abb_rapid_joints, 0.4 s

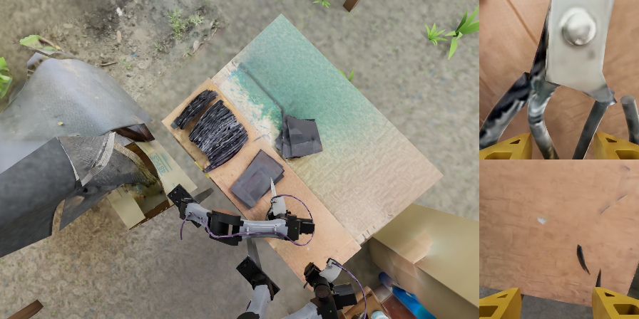R joints -28 73 60 -65 -9 -37, 228 -323 152, 25 4 -97, 17 -99 0, 41. L joints -50 125 100 -70 0 -107, 260 -78 64, -4 5 -100, 84 -54 -6, 34. Camera 273 180 1212, 4 3 -100, 72 -70 0
T_ROB_R: MoveAbsJ [-28.1,73.3,59.9,-64.8,-9.0,-36.9], vmax, fine, tool0;
T_ROB_R: g_MoveTo 40.6;
T_ROB_L: MoveAbsJ [-49.9,124.6,100.5,-69.5,-0.3,-107.2], vmax, fine, tool0;
T_ROB_L: g_MoveTo 34.0;

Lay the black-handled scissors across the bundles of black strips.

T_ROB_R: g_MoveTo 39.9;
T_ROB_L: MoveAbsJ [-42.7,111.2,91.4,-70.8,-1.3,-105.9], vmax, fine, tool0;
T_ROB_L: g_MoveTo 0.0;
